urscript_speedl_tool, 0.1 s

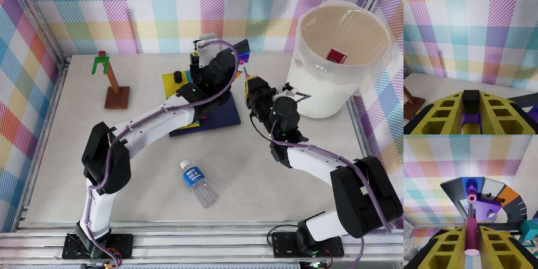R 131 696 581, -37 0 93, -1 100 0, 13. L -8 639 637, -23 18 96, 97 0 24, 18. Camera 948, -1 87 50, 100 1 0

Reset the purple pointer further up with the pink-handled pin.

speedl(in_tool([0.007, -0.001, 0.021, 0.00, 0.00, 0.00]), a=5) # right
rq_move(255) # right
speedl(in_tool([0.000, 0.000, 0.000, 0.00, 0.00, 0.00]), a=5) # left
rq_move(255) # left
